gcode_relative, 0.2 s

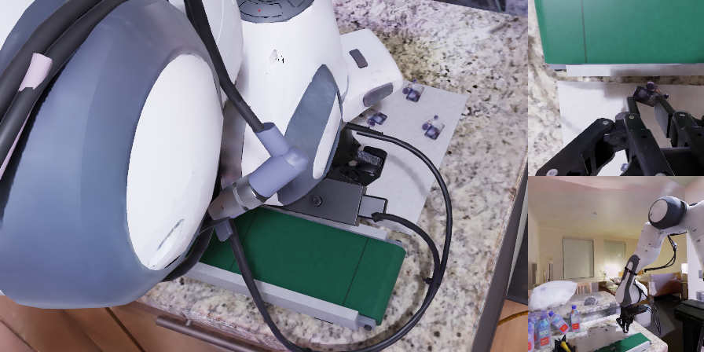R 487 -98 57, 10 -2 -99, 27 96 0, 23. Camera 9 -204 863, 51 19 -84, 10 -98 -16

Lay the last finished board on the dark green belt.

G91 G1 X-17.6 Y8.6 Z4.9 A0.3 B1.7 C-0.4 S0.0
